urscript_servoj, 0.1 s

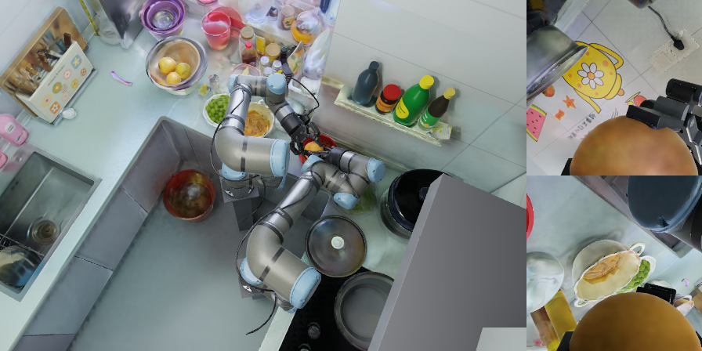R joints -48 -90 -109 -65 142 134, 304 175 322, -51 60 -62, -85 -22 48, 69. L joints -19 -77 -128 -155 50 42, 308 165 329, 39 -92 0, 68 29 67, 68. Camera -15 -418 1824, 7 33 -94, 98 -20 0
servoj([-0.8317, -1.5724, -1.9050, -1.1349, 2.4840, 2.3323]) # right
rq_move(54) # right
servoj([-0.3244, -1.3485, -2.2347, -2.7119, 0.8765, 0.7389]) # left
rq_move(56) # left

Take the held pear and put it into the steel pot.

servoj([-0.8317, -1.5720, -1.9054, -1.1327, 2.4834, 2.3347]) # right
rq_move(173) # right
rq_move(156) # left
